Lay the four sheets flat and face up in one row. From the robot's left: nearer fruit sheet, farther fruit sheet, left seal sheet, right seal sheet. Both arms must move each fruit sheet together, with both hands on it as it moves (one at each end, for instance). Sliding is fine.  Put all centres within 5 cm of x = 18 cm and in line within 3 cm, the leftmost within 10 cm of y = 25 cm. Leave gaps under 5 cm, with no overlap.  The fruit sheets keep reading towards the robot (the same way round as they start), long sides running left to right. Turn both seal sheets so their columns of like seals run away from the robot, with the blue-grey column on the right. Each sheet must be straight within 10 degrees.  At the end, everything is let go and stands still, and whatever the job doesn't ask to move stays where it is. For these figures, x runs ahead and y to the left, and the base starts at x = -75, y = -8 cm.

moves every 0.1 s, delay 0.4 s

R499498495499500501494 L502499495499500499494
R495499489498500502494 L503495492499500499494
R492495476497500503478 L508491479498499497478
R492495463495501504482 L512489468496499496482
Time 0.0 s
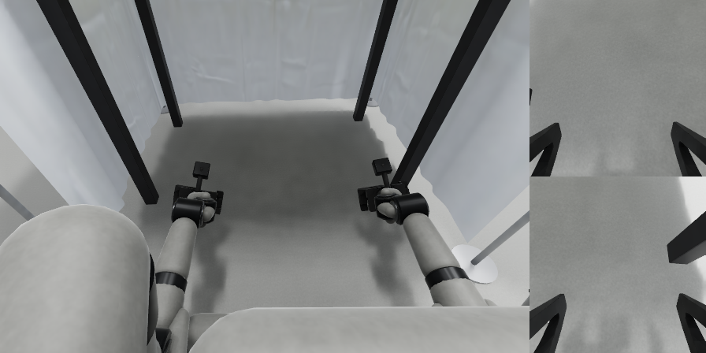C545 R587655385511566575598479504089e579602266 L450655383487565575598521499089e460603264

R491493454494502506467 L515487457495498494468
R489492449493502507478 L515487451494498494478e511512462
R488491449494501507466 L516487451494498493466e515511462
R488491449494501507479e488509461 L519488453494498492479
R490494456494502506477e487507468 L516489461496499493478
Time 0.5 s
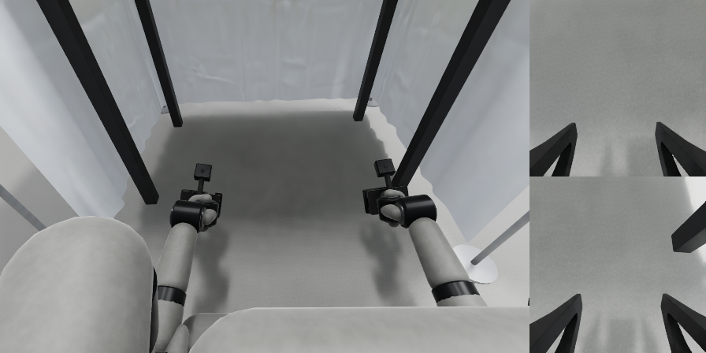C545 R584650376508568573599485504058e579605258 L455651374491569572599515498058e461606257

R490495464496502506490 L513490468497499494491
R492497476497501505489 L507495478497499497489
R495497485498501503500 L505495487499499498500
R496502491 L501497495
R497501496 L500498498
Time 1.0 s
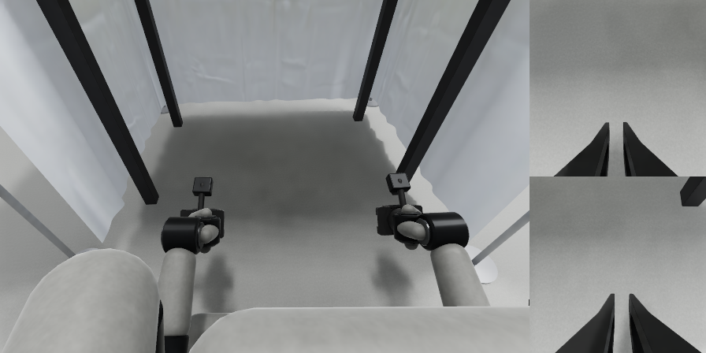C545 R580644353502575566600496502007e577608242 L464645351498575566600502500007e466610240

R499502497 L499498500
R498502498 L498498500
R498502498 L499498500
R498502498 L499498500
R498502498
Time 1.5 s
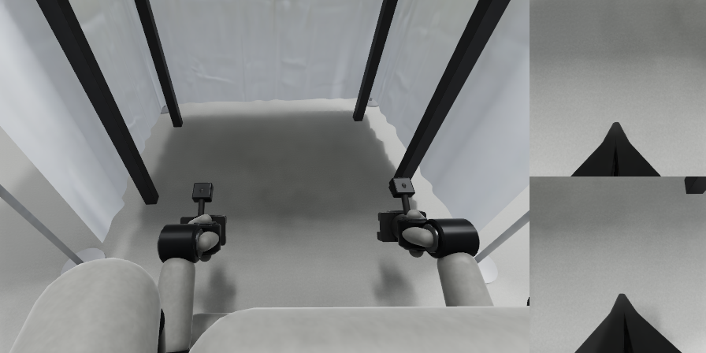C545 R578642348500576565600499501000e576609238 L466644347500576565600499501000e468610236

R498501499
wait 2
R500493500e500493500 L500492501e499493501
R500486500e500486500 L500486501e499486501
R500480500e501481500 L499481500e500481501
R500479501e500479500 L499480500e500479500
R502478501e500476500 L499478500e500476500
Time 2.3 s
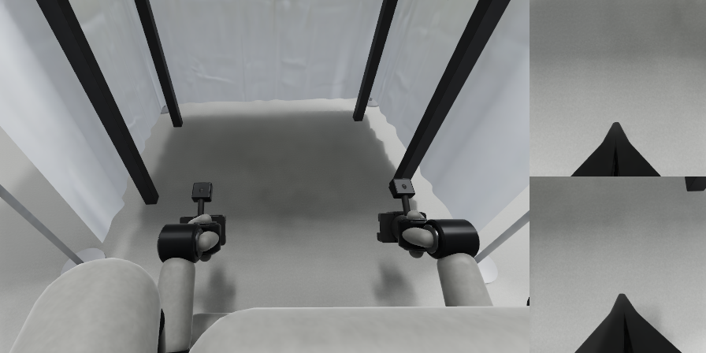C545 R578643348500576565600499501000e575609237 L465643346499576564600500502000e468610236

R501478501e500477500 L500478501e500477501
R501479501e500478500 L500479501e500478501
R502479501e500478500 L500479501e500478501
R502478501e501478500 L499479501e500478501
R502478501e501478500 L500478501e500478501
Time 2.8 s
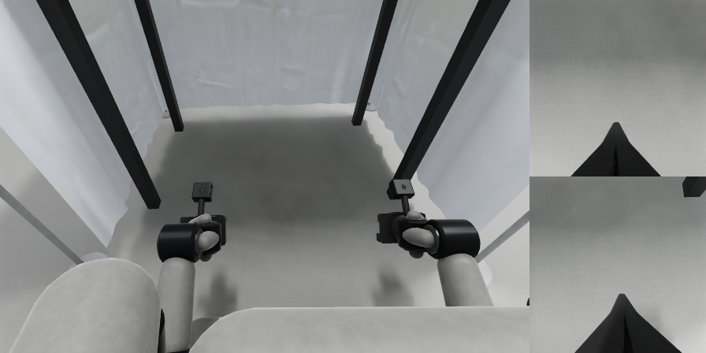C545 R578643347499577564600500501000e575609237 L466643346500577564600499502000e468610236

R501478502e500478500 L500478501e500478501
R501479501e500478500 L499479500e500478501
R502479501e500478500 L499479500e500478500
R502478501e501478500 L500479500e500478501
R502478502e501478500 L499478501e500478501
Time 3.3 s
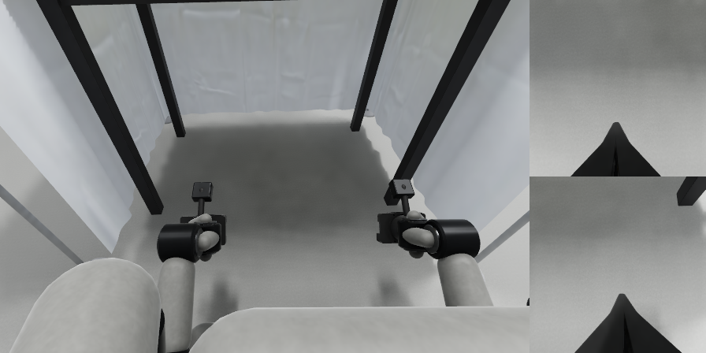C545 R578643347499577564600500501000e575609237 L466643346500576564600499502000e468610236

R501478502e500478500 L499478501e500478501
R501479501e500478500 L500479500e500478501
R502479501e500478500 L500479500e500478500
R502479501e501478500 L499479500e500478501
R502479501e501478500 L499478500e499478501
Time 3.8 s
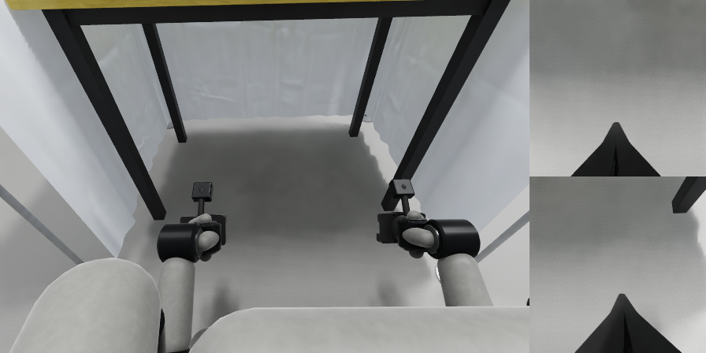C545 R578643347499577564600500501000e575609237 L466643346499576564600499502000e468610236

R502479501e500478500 L500479501e499478501
R502479501e500477500 L500479500e500478501
R501479501e501477500 L500478500e500478500
R501478501e501478500 L500478501e500478501
R502479501e501478500 L500479501e500478501
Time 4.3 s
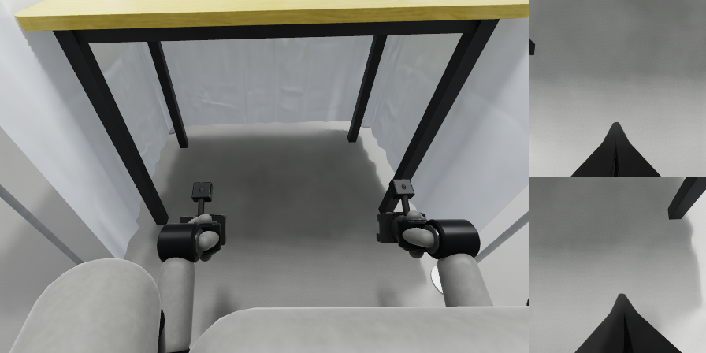C545 R578643347499577564600500501000e575609237 L466643346499576564600499502000e468610236

R502479501e500478500 L500479500e500478500
R502479501e500478500 L500479500e500478500
R502478501e501478500 L499479500e500478501
R501478501e501478500 L500479500e500478501
R501478501e501478500 L500479500e500478501
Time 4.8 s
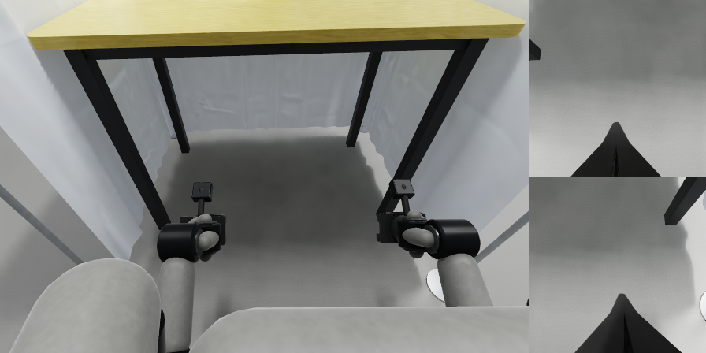C545 R578642347499577564600500501000e575609237 L466643346499576564600499502000e468610236

R501479501e500477500 L500478501e500478501
R502479501e500477500 L500478501e500478501
R502478501e501477500 L500478501e500478501
R501478501e501478500 L499479500e500478500
R501478502e501478500 L499479500e499478500
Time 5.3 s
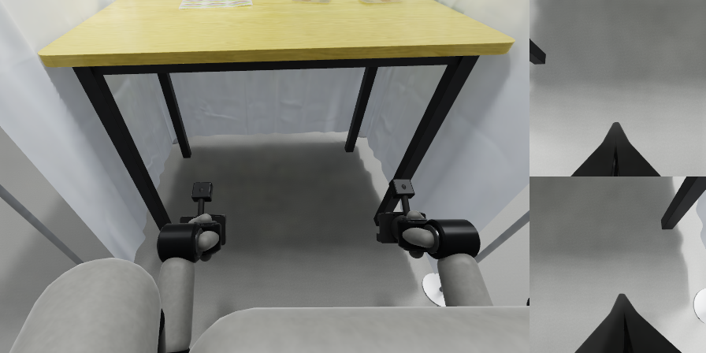C545 R578642347499577564600500501000e575609237 L466643346499576564600499502000e468610236

R501479501e501478500 L500479500e499478500
R502479501e500478500 L500478501e500478501
R502479501e500478500 L500479500e500478501
R502479501e501478500 L501479500e500478500
R501479501e500478500 L500479500e500478500
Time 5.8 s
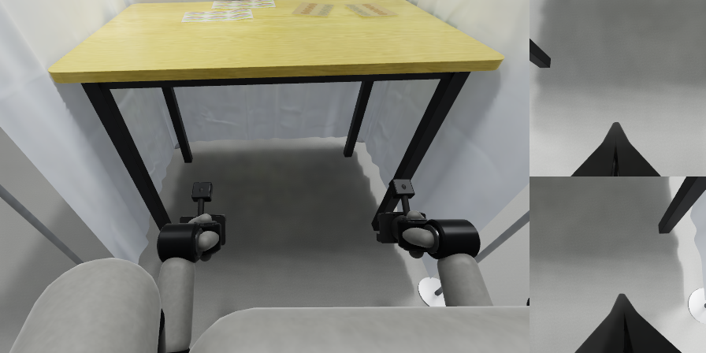C545 R578642347499577564600500501000e575609237 L466643346499576564600500502000e468610236

R501479501e501478500 L500478500e500478501
R502479501e501478500 L500479500e500478500
R502479501e501478500 L501479500e500478501
R501479501e500478500 L501478500e500478501
R501479501e500478500 L500478500e500478501
